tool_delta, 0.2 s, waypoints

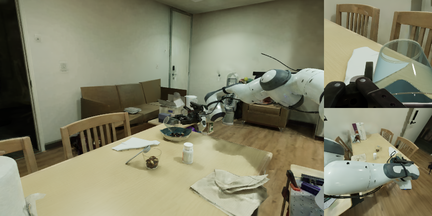R 70 358 1116, -96 3 -29, -29 0 96, 71. Camera 469, 0 24 97, 100 -1 0

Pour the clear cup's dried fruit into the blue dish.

R527484477510486499461
